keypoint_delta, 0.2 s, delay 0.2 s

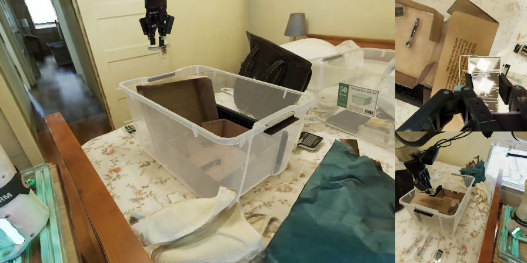R -150 152 879, -5 96 -27, -86 9 50, 35. Camera 538, -3 51 86, 100 5 0

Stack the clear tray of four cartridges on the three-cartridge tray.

R424531540489504523545497477
